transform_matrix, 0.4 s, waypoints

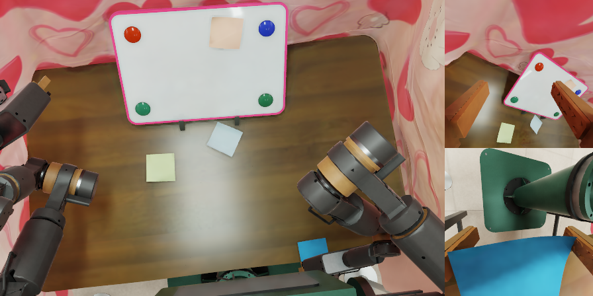R 60 -202 -3, -17 35 -92, -4 93 36, 72. L 480 346 372, 73 -19 -65, 21 -84 49, 53. Camera 199 24 1132, 17 -2 -98, -11 -99 0
right matrix: -0.985 -0.038 -0.169 0.060 -0.096 0.932 0.349 -0.202 0.144 0.360 -0.922 -0.003; gripper: 0.072
left matrix: 0.645 0.213 0.734 0.480 0.499 -0.845 -0.193 0.346 0.579 0.491 -0.651 0.372; gripper: 0.053

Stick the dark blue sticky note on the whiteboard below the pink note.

right matrix: -0.985 -0.040 -0.166 0.061 -0.092 0.943 0.321 -0.203 0.144 0.331 -0.932 -0.003; gripper: 0.062
left matrix: 0.646 0.213 0.733 0.480 0.498 -0.845 -0.194 0.346 0.579 0.491 -0.652 0.372; gripper: 0.052
